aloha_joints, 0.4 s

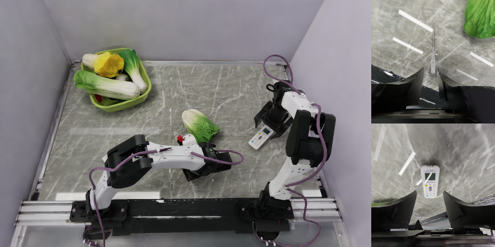R joints -11 104 70 -50 5 35, 322 -358 62, 11 -12 -99, -71 -71 0, 78. L joints -75 119 86 -66 -29 -104, 146 -32 49, 44 24 -87, 46 -89 -2, 38. Camera -191 19 969, 51 -3 -86, -1 -100 3
[-1.314, 2.078, 1.504, -1.144, -0.503, -1.815, 0.45, -0.184, 1.815, 1.228, -0.866, 0.093, 0.617, 0.90]

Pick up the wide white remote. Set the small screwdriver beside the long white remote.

[-1.312, 2.122, 1.512, -1.104, -0.499, -1.822, 0.45, -0.183, 1.858, 1.173, -0.769, 0.095, 0.627, 0.90]
